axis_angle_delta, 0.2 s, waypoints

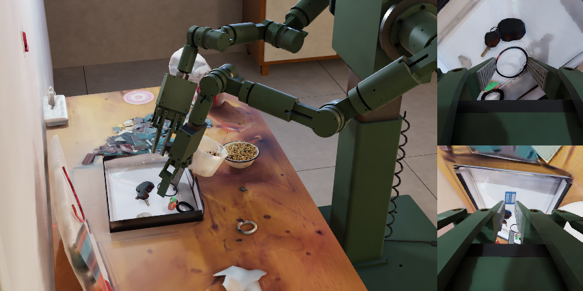R 649 -8 70, 40 38 -83, -91 7 -41, 18. L 646 129 29, 33 -14 -93, -63 -77 -10, 58. Camera 867 1697 1106, -19 -84 -51, -97 23 0

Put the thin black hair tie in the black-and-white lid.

right position: 0.4 0.2 -2.4; rotation: 0.14 0.23 -0.96 0.4; gripper: 1.2
left position: 0.0 0.0 0.0; gripper: 4.7
